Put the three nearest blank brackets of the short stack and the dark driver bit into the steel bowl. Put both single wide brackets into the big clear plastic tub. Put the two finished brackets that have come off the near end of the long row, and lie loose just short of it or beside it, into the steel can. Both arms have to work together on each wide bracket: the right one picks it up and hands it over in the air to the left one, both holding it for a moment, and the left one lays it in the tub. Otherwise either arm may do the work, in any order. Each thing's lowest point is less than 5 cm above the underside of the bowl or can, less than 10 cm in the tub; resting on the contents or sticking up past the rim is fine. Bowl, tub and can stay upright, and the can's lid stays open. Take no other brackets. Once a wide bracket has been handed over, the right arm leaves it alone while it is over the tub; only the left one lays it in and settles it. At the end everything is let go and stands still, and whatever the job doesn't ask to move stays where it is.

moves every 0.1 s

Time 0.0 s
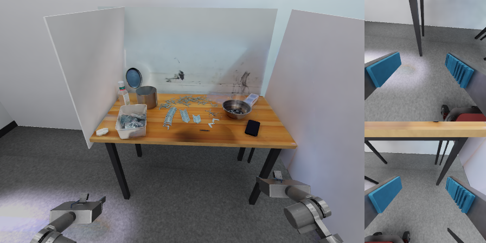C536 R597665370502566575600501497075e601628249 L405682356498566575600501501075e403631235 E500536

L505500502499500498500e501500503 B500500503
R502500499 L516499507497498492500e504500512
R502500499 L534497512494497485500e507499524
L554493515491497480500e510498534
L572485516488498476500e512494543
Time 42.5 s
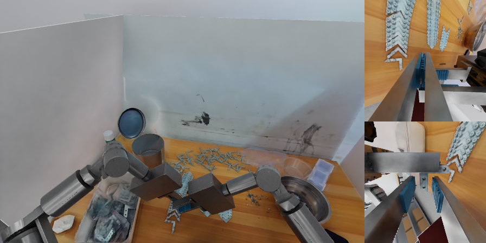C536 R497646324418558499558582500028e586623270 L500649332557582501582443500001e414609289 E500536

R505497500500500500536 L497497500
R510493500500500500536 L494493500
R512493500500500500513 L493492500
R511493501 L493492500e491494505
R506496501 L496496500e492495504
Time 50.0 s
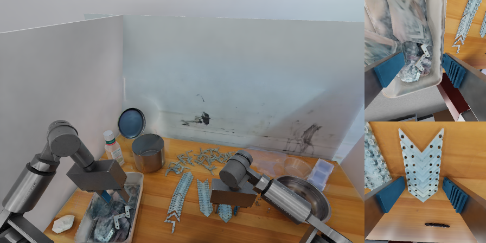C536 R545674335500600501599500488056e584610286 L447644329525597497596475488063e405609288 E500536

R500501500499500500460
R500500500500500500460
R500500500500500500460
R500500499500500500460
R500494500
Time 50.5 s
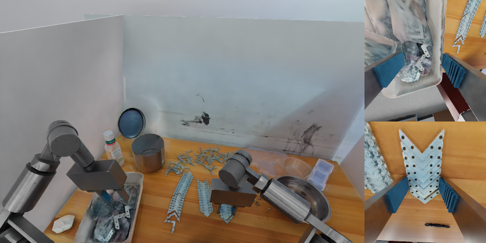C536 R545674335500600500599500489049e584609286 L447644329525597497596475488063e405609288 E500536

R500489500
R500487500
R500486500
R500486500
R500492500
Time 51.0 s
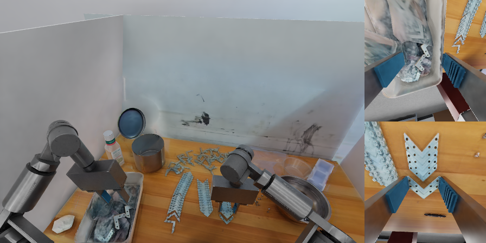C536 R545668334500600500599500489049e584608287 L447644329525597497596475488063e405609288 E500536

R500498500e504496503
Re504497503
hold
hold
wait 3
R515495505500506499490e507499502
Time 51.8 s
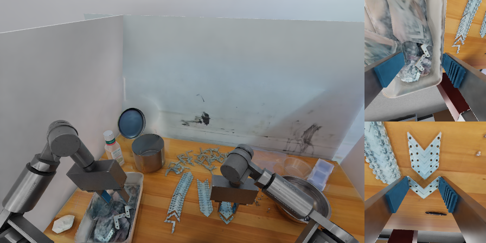C536 R545667334500600499599500487049e587607288 L447644329525597497596475488063e405609288 E500536

R552482517500522498490e525496505
R594466524500539498490e545492507
R619453520500549499490e557488505
R621448508501551500490e559486501
R602454497502544501490e550487496
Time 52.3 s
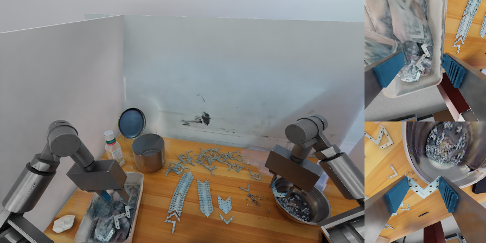C536 R597646341501600499561498421049e608602290 L447644329525597497596475488063e405609288 E500536

R564470493502527502490e532491496
R524488497501510501490e512496498
R504498500
hold
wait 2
R502508501e500503498
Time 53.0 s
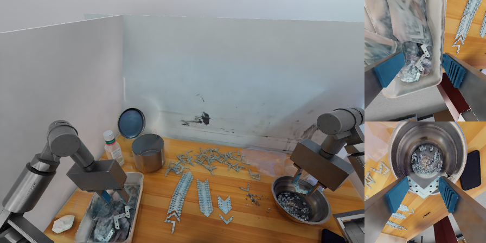C536 R609641341500600501547501412049e616601288 L447644329525597497596475488063e405609288 E500536

R507528503500500501490e500512491
R513549505e500519485
R519561500e500523480
R521557496e500521480
R515539495499500499490e500514486
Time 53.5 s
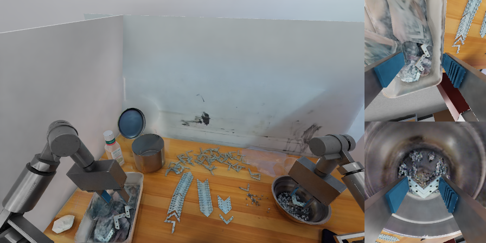C536 R617666341500600500547501412049e616609281 L447644329525597497596475488063e405609288 E500536

R506516496e500505495
R501503499
hold
hold
hold
R500500500500500500514
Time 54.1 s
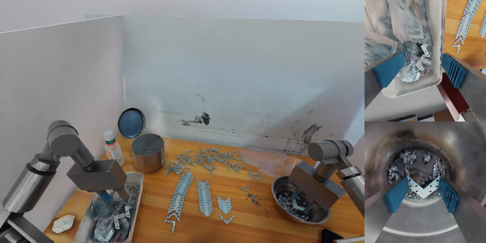C536 R618669340500600499547500412052e616611280 L447644329525597497596475488063e405609288 E500536

R500500500500500500512
R500500500500500500506
hold
hold
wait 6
R497492502501501500500e502497502
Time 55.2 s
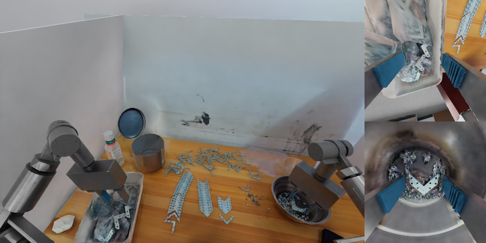C536 R618668340500600500547500412061e616610281 L447644329525597497596475488063e405609288 E500536

R489470506502501502500e506488509
R482447507501501503500e510477516
R480436502e513469520
R483437496500499499500e513468517
R489449489499498497500e511473513
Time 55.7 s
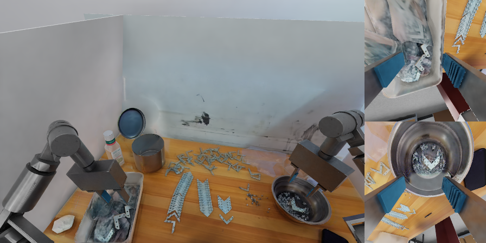C536 R608640340498600500547501412061e621598288 L447644329525597497596475488063e405609288 E500536

R495468491e507482508
R499489496e503493502
hold
hold
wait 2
R492506501499496499500e496501501
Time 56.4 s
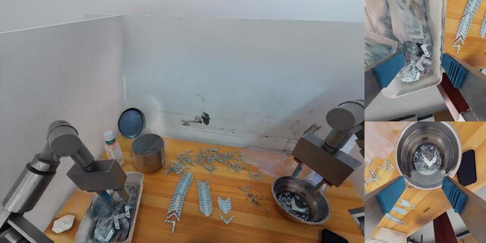C536 R607634339500600501548501412061e621595290 L447644329525597497596475488063e405609288 E500536

R471520504499486499500e485506504
R444536506499475499500e472513505
R421549502499466498500e460517505
R406556493499460499500e453519502
R402554483500459501500e452519498
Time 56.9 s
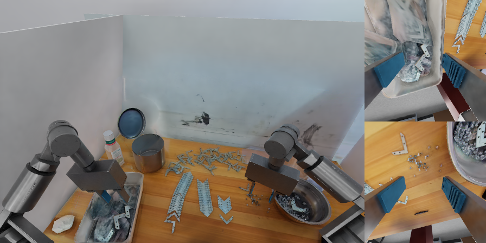C536 R571657339502600500588498453061e605601291 L447644329525597497596475488063e405609288 E500536

R409547475500463502500e456516495
R425536474500470502500e463512494
R455521482500482502500e478507495
R482507493500493501500e492502498
R497501499
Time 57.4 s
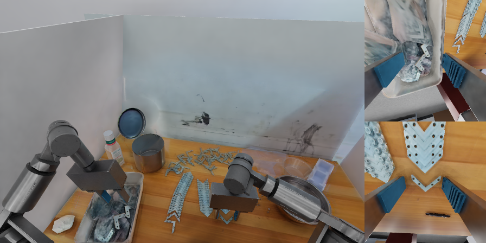C536 R544671329500600499599500489061e591606289 L447644329525597497596475488063e405609288 E500536

hold
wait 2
R502502500500502500500
R504503499501504500500
R503506499
R501508500
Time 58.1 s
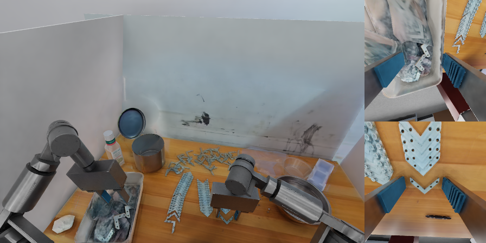C536 R544672330500600501599501486061e592607288 L447644329525597497596475488063e405609288 E500536

R500506500
R500503499499500500460
R500501500499500500460
R500500500500500500460
R500500500500500500474
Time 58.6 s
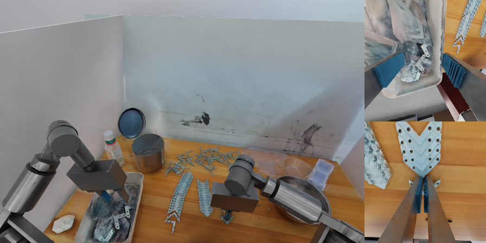C536 R545673330499600501599501486002e592607288 L447644329525597497596475488063e405609288 E500536

hold
hold
hold
hold
R500494500
R500488500
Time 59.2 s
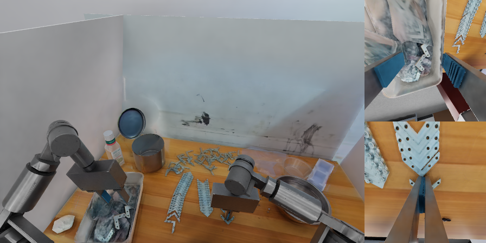C536 R545673329500600500599500486000e592607288 L447644329525597497596475488063e405609288 E500536

R500486500e497500500
R500486500e496501500
R500487500
R500492501
R500498500
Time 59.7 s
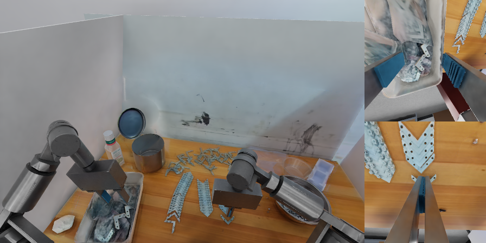C536 R546667329500600500599500486000e591607289 L447644329525597497596475488063e405609288 E500536

hold
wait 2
R500500500500500500540
R500500500500500500540
R500500500500500500540
R500500500500500500524
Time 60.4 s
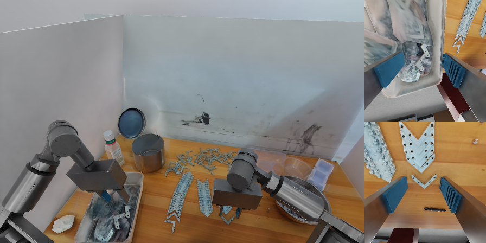C536 R546667329500600500599500486058e591607289 L447644329525597497596475488063e405609288 E500536

R500500500500500500510
hold
hold
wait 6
R500506499500499500500
R500511498
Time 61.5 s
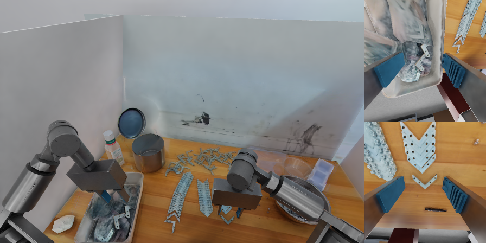C536 R545667329500600500599500486063e591607289 L447644329525597497596475488063e405609288 E500536

R500512498500498500500
R500511498
R500506499
R500506500
R500508500
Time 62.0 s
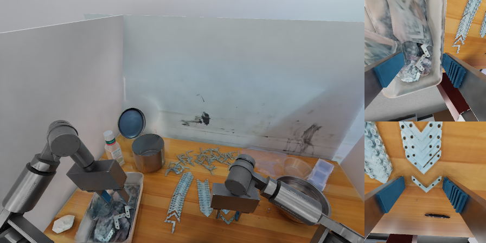C536 R544672329500600501599500488063e591608287 L447644329525597497596475488063e405609288 E500536

R500506500
R500503500500499500460
R500501500501499500460
R500500500500500500460
R500500500500500500472
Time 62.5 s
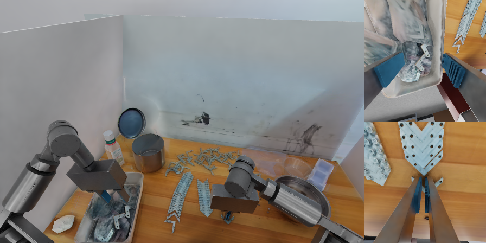C536 R544673329500600501599501489003e591609287 L447644329525597497596475488063e405609288 E500536

R499500500500500500494
hold
hold
hold
R500494500
R500488500
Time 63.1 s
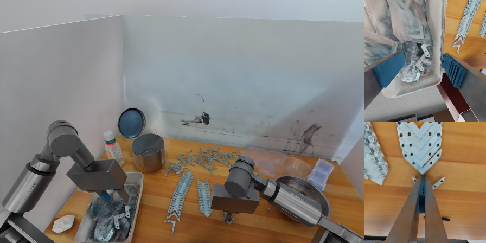C536 R545673328500600500599500489000e591609287 L447644329525597497596475488063e405609288 E500536

R501487500e497500500
R500486500e496500500
R500486500
R500492500
hold
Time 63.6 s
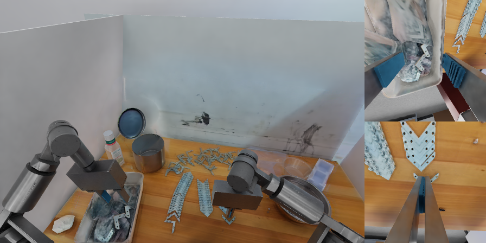C536 R546667329501600501599499489000e590608288 L447644329525597497596475488063e405609288 E500536

hold
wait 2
R499500500500500500540
R499500500500500500540
R500500500500500500540
R501500500500500500524
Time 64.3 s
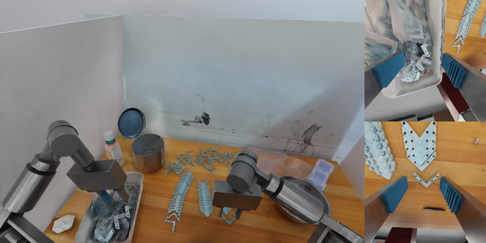C536 R545667329500600501599500489058e590608288 L447644329525597497596475488063e405609288 E500536

R500500500500500500510
hold
hold
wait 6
R501506500
R503511500
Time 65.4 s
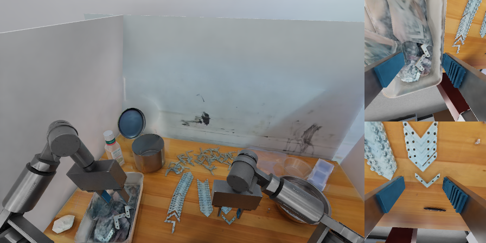C536 R545667329500600501599500489063e590608287 L447644329525597497596475488063e405609288 E500536

R503511501
R502511499
R502508499
R501508500
R500508500
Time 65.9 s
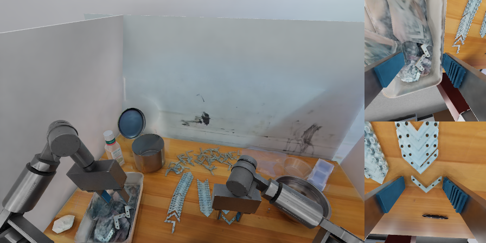C536 R546672329500600501599500489063e591610286 L447644329525597497596475488063e405609288 E500536

R500506500
R500503500500501500460
R500501500500501500460
R500500500500500500460
R500500500500500500460
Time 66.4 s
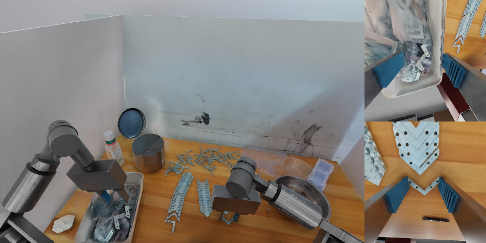C536 R546674329500600501599500488049e591610286 L447644329525597497596475488063e405609288 E500536

R500500500500500500460
R500494500
R500488500
R500486500
R500486501
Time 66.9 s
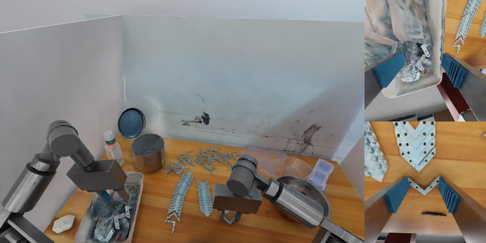C536 R546670328500600500599500488049e591610286 L447644329525597497596475488063e405609288 E500536

R500486501
R500492500
hold
hold
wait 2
R515495506500506500490e508498502
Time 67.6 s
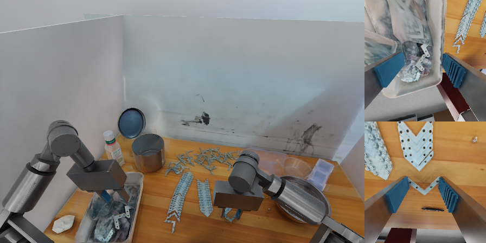C536 R547667328500600500599500487049e594607288 L447644329525597497596475488063e405609288 E500536

R552479519499522498490e527491507
R591459528499539497490e546481510
R613443526501549498490e559475507
R614437515502550500490e560473501
R594443503502543502490e551475497
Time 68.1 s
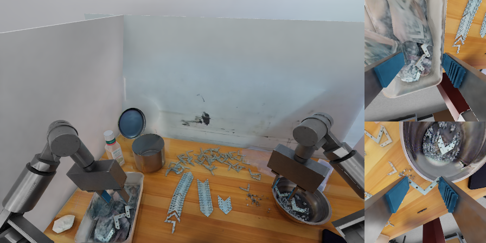C536 R597642339502600499561498420049e616598290 L447644329525597497596475488063e405609288 E500536

R558463497501527502490e532483496
R522485499501509501490e512493498
R504497500
hold
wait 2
R501510502e500505497
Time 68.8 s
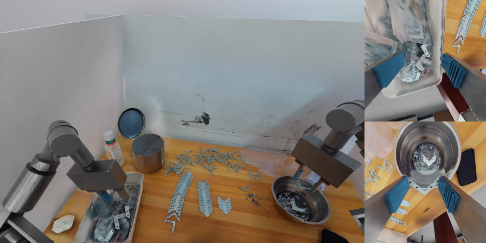C536 R607635339500600501547501412049e623595288 L447644329525597497596475488063e405609288 E500536

R506535505500501502490e500516490
R513560506e500527481
R521573502e500530476
R524569495499500499490e500527476
R518547493499500498490e500518483
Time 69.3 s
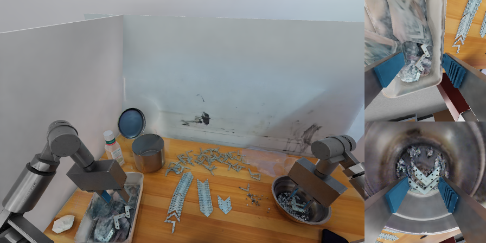C536 R616666339500600500547500412049e623606280 L447644329525597497596475488063e405609288 E500536

R508518496e500507493
R501503499
hold
hold
hold
R500500500500499500514
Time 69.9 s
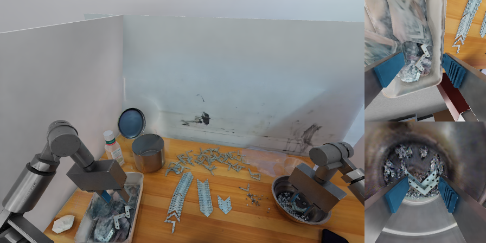C536 R617669338500600499547499412051e623608278 L447644329525597497596475488063e405609288 E500536

R500500500500499500512
R500500500500500500506
hold
hold
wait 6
R495488502501501501500e501496503
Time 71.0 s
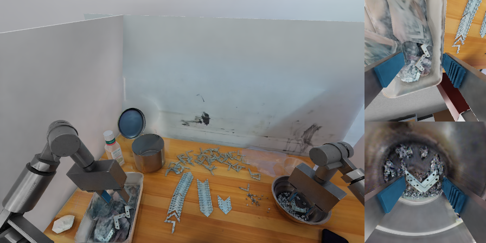C536 R617668338500600500547500412061e623607279 L447644329525597497596475488063e405609288 E500536

R484457503501502503500e504485513
R477427499e506471522
R480416491e508464524
R489424485499498498500e507465521
R498451488499498497500e504476513
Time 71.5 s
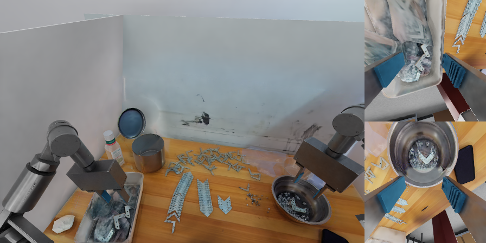C536 R607632335499600500547501412061e626594287 L447644329525597497596475488063e405609288 E500536

R500482495e502491504
R499497499
hold
hold
hold
R497504500500501499500e497504500
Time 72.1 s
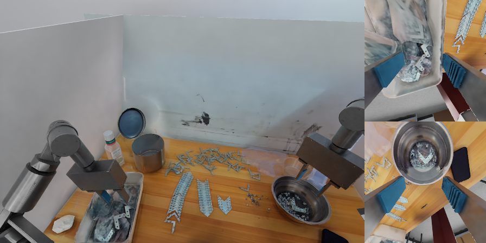C536 R608630335500600500547500412061e625593288 L447644329525597497596475488063e405609288 E500536

R488516499500505497500e489513499
R477530496499509496500e478524497
R465541492499511496500e467534494
R453549486500514496500e458541487
R443552477501516497500e451544479
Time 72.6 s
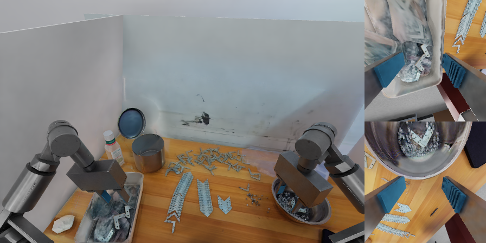C536 R591649330507600499526497403061e610607284 L447644329525597497596475488063e405609288 E500536

R438548470502518499500e449543471
R434543465502520502500e446539464
R438536461502521503500e448532459
R441526460501520504500e452524459
R452516466501518504500e460515464
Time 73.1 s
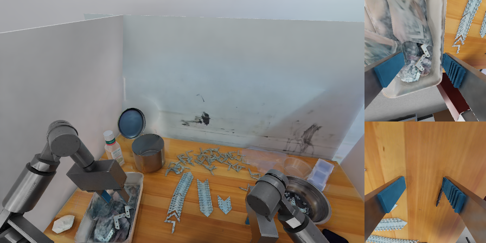C536 R559668311504600501487501401061e585625266 L447644329525597497596475488063e405609288 E500536

R463510473500514504500e469509470
R478504484500508503500e482504483
R493502493e494502493
hold
hold
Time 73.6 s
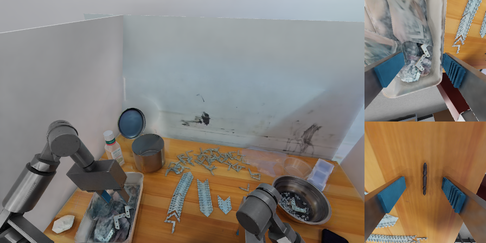C536 R550670305500600501477501403061e577627258 L447644329525597497596475488063e405609288 E500536

hold
hold
R499501500499501500465
R499501500499502500465
R499501499500501500487
R499502499e512500505
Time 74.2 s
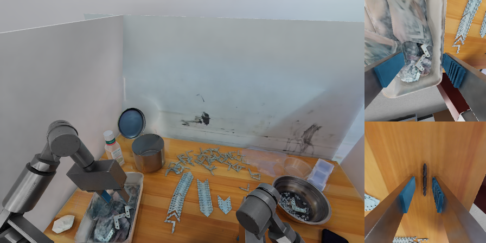C536 R550671305500600500476500403028e577628258 L447644329525597497596475488063e405609288 E500536

R500506500e515500506
R501509499
R500507499
R500503500499501500473
R500501500499501500473e505499504
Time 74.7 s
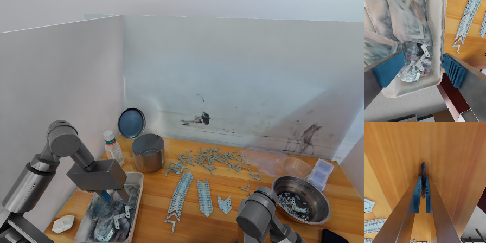C536 R550673305500600500476500403007e581628259 L447644329525597497596475488063e405609288 E500536

R500500500500500500494e505499503
R500500500500500500494
R500500500500501500494
R500494500
R500488500
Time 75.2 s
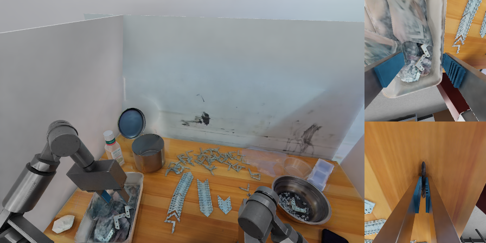C536 R551672304501600500475500403007e582627260 L447644329525597497596475488063e405609288 E500536

R500487501
R500486501
R500486500e506495513
R499493500e510496511
hold
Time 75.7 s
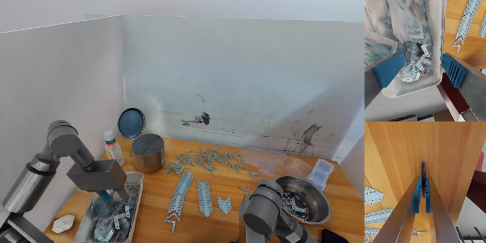C536 R550666304500600500475500403007e583626264 L447644329525597497596475488063e405609288 E500536

hold
hold
hold
R504499503500499499494e502499503
R516498512500496498494e509495511
R531495524499493496494e517491519
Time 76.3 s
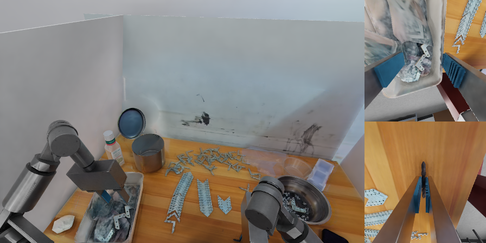C536 R554666308502600500480500402007e586624268 L447644329525597497596475488063e405609288 E500536

R543490534499491495494e523485527
R552483540499490496494e528480531
R558476542498490497494e532475532
R560469541499490498494e534470531
R559463538499490500494e535468528
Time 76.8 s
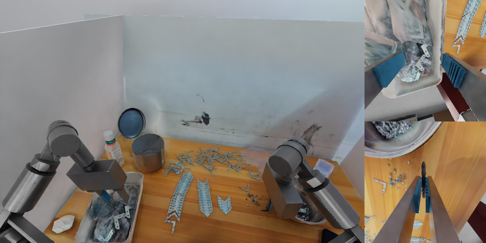C536 R584654329508600498501498400006e601612283 L447644329525597497596475488063e405609288 E500536

R555460533500491503494e533466524
R547460527501492505494e530468518
R537464521502493505494e525471513
R527472514502495504494e518478508
R515483507501497503494e510487504
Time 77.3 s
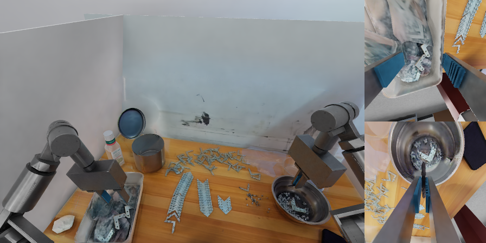C536 R604636341501600500514500401006e614598291 L447644329525597497596475488063e405609288 E500536

R505494503e504495501
hold
hold
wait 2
R501509503500501500494e499504498
R505531512501502502494e496512494
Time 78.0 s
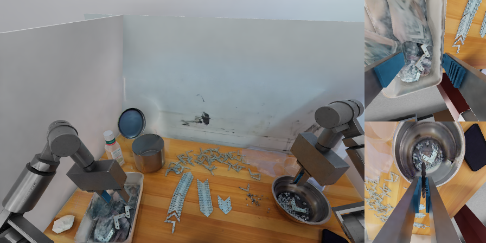C536 R606638343499600501514501401006e615597291 L447644329525597497596475488063e405609288 E500536

R512554519501501502494e493519490
R519570515e492522487
R522568507499500498494e493520487
R517547500499499498494e495514491
R506519498e498507495
